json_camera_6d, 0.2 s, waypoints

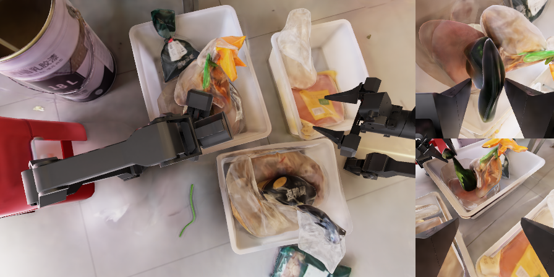R 307 -67 458, -72 -25 65, 41 -90 11, 86. L -23 -54 517, 17 -36 92, 22 -90 -39, 45. Camera 723, 4 -11 -99
{"right": {"position": [0.307, -0.067, 0.458], "rotation": [-0.557, -0.344, -0.756, 0.414, -0.904, 0.105], "gripper": 0.086}, "left": {"position": [-0.023, -0.054, 0.517], "rotation": [-0.961, -0.267, 0.070, 0.221, -0.895, -0.387], "gripper": 0.045}}

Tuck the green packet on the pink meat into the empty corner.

{"right": {"position": [0.307, -0.067, 0.458], "rotation": [-0.557, -0.344, -0.756, 0.414, -0.904, 0.106], "gripper": 0.086}, "left": {"position": [-0.023, -0.055, 0.518], "rotation": [-0.961, -0.266, 0.072, 0.219, -0.897, -0.384], "gripper": 0.000}}
